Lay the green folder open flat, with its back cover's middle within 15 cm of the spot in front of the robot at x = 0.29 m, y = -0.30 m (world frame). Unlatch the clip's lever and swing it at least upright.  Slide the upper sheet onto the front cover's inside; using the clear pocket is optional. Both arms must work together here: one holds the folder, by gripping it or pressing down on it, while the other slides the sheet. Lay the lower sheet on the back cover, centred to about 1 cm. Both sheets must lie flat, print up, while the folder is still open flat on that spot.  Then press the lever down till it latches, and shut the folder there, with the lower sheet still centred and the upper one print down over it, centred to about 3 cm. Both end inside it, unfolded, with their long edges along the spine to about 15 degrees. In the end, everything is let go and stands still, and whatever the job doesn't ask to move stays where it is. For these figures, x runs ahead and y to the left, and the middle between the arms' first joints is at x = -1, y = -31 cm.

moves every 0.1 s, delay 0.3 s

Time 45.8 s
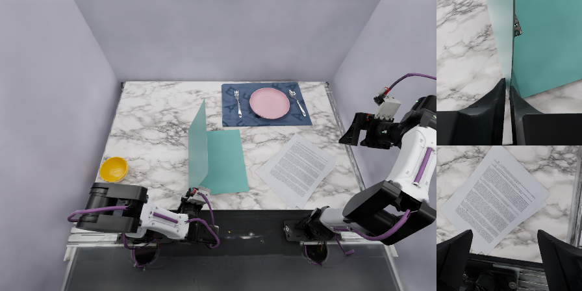C561 R611655346481578559597523502082 L470700316504529595593533486004

L495499503502495481497
L497499503502496489497
L499499502502498495497
L499499502502499498498
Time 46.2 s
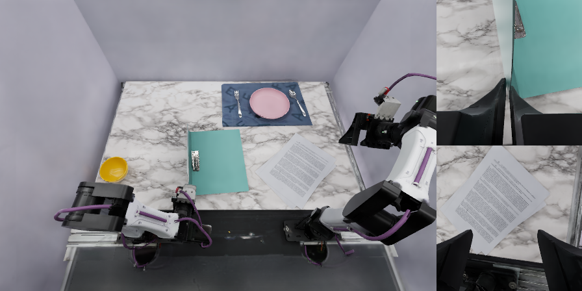C561 R611655346481578559597523502082 L467700317505528596599508492003

L498499502
L498499502
L498499502
L498499502
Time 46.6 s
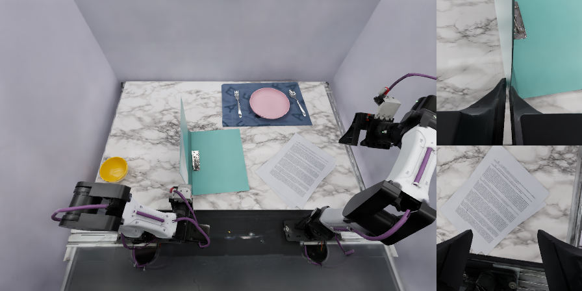C561 R611655346481578559597523502082 L467700317506528596600500494003

L498499502
L498499502
L499499501
hold
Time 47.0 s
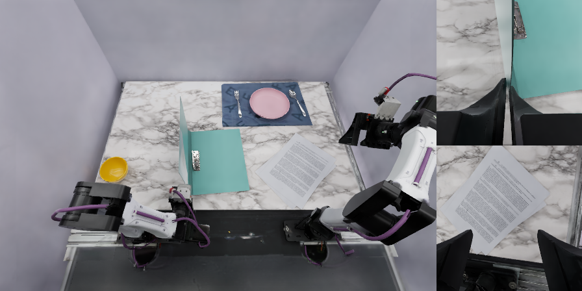C561 R611655346481578559597523502082 L467700317506528596600499494003

hold
L500498501
L500498501
L501498501
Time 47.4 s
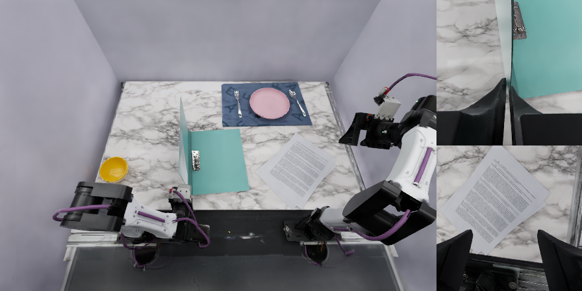C561 R611655346481578559597523502082 L467700317506527596600500494003

R477510505499498498489 L501498501
R453521510498496497489 L501498501
R433530512496495495482 L501498500
R432531512496498493489 L501498500
R440530516497503492482
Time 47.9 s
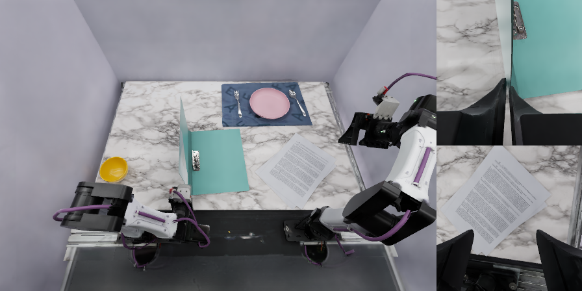C561 R608656347479579558597522504075 L467700317506527596600500494003

R444532519497505491489
R445534521497506491482
R445534523497507491489
R444537524497507491481
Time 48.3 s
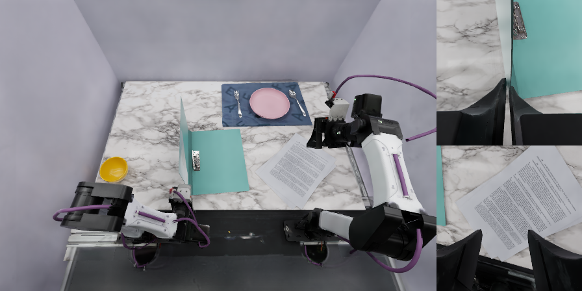C561 R581665349475583550597519518054 L467700317506527596600500494003

R443539524497507491488
R442537524498506491482
R441534525499505492489
R439527529502505493483
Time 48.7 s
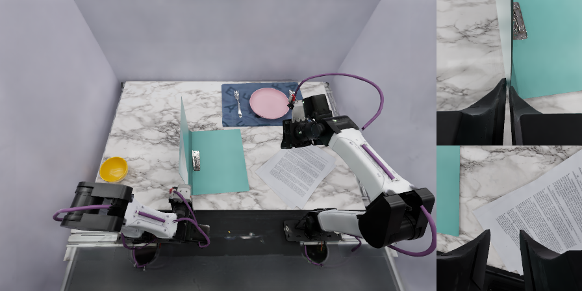C561 R559675353478587544596513524033 L467700317506527596600500494003

R436524531503504494489
R439524529503503494484
R443527526502503494491
R461529518503504495500
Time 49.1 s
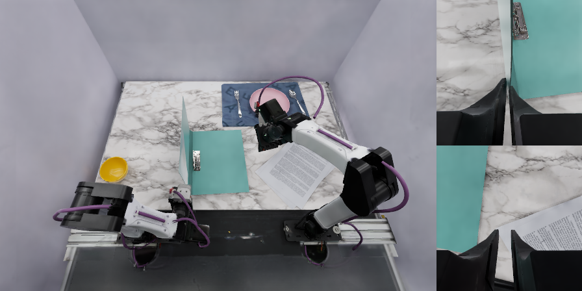C561 R537688356483592537596507527012 L467700317505527596600501494002

R475530512503505496500
R487530508504506497500
R489530509504506497500
R493528509504505497500
